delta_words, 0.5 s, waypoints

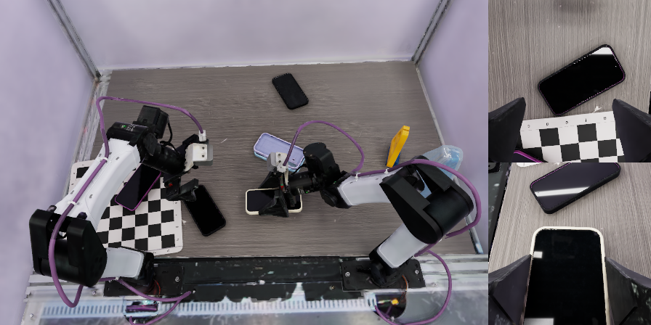R 14 881 395, -95 30 -6, -1 15 99, 75. L -159 804 415, 66 75 1, 3 -1 -100, 89. Camera 948, -3 86 50, 100 4 0

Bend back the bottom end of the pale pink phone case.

R left 69 up 49 away 18 tipaway 8 tipleft 10 close 15 L right 0 open 1
